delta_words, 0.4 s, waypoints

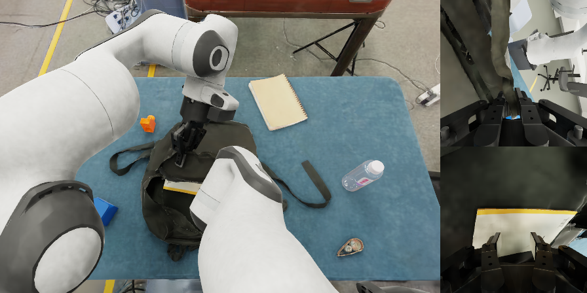R -28 797 203, -35 80 49, -94 -33 -13, 40. L -99 628 237, -31 62 -72, -42 -77 -48, 9. Camera 861, -1 92 39, 100 1 0

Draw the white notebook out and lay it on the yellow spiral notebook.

R left 2 down 20 away 6 tipaway 3 cw 1 open 1 L left 1 tipaway 0 close 9
